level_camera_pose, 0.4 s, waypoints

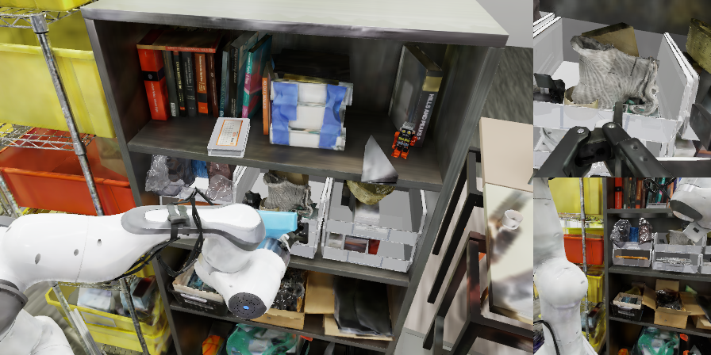R 54 688 718, 27 23 94, 96 -14 -24, 62. Camera 959, 0 61 79, 100 0 0
R513672430527523594596486476062

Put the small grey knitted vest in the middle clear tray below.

R513670426528524593596490474063
